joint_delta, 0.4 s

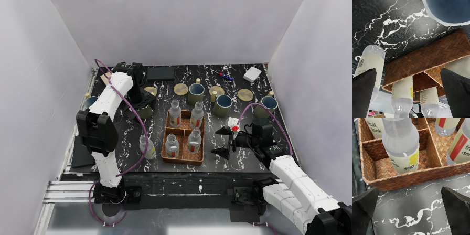R joints 14 51 24 -6 -55 -26, 203 -122 134, 27 90 -33, 95 -30 -2, 90. L joints -14 112 106 -85 -1 -63, 332 199 144, -2 0 -100, 76 -65 -2, 90. Camera -98 44 853, 50 1 -86, 1 -100 -1

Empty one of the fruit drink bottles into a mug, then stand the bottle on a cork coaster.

R503488494539469523501 L500500500500500500501
